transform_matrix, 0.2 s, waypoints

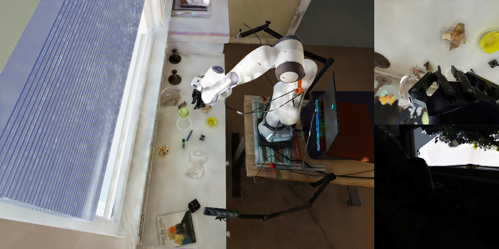R 491 -89 75, 33 9 -94, -42 90 -6, 38. Camera 473 728 1394, 4 -46 -89, -100 -7 0
matrix: -0.842 -0.424 0.333 0.491 -0.419 0.904 0.089 -0.089 -0.339 -0.064 -0.939 0.075; gripper: 0.038

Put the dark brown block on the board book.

matrix: -0.761 -0.533 0.371 0.510 -0.514 0.843 0.158 -0.104 -0.397 -0.071 -0.915 0.071
